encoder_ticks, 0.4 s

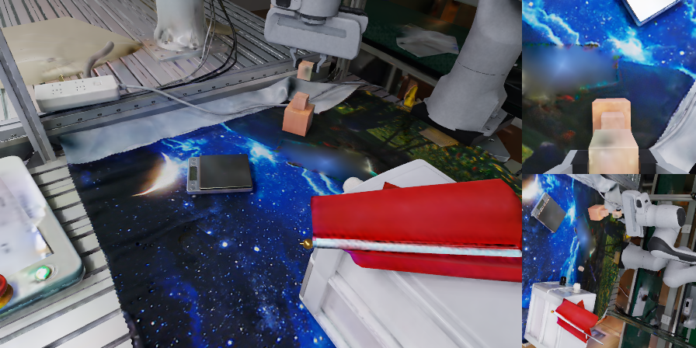R joints -36 0 6 -155 0 155 -18, 356 -200 165, 0 0 -100, 55 -84 0, 30. Camera 841 307 453, -45 -60 -66, -83 56 6
1643,2046,2121,287,2053,3808,1845,30

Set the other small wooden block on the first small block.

1644,2099,2116,288,2038,3858,1854,22
